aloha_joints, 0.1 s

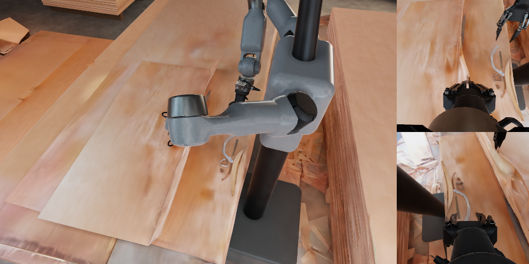R joints 57 43 -139 140 68 -16 11, 205 -115 113, 6 38 -92, 99 -14 1, 64. L joints 123 49 -59 -114 -69 18 17, 365 106 156, 4 -42 -91, -100 -8 -1, 9. Camera 93 829 1106, 20 -63 -75, -95 -30 0
[2.144, 0.863, -1.029, -1.997, -1.196, 0.307, 0.291, 0.10, 0.990, 0.744, -2.428, 2.438, 1.186, -0.284, 0.196, 0.72]

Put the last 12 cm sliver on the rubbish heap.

[2.185, 0.848, -1.011, -2.053, -1.188, 0.308, 0.205, 0.00, 0.990, 0.744, -2.428, 2.439, 1.186, -0.284, 0.196, 0.73]
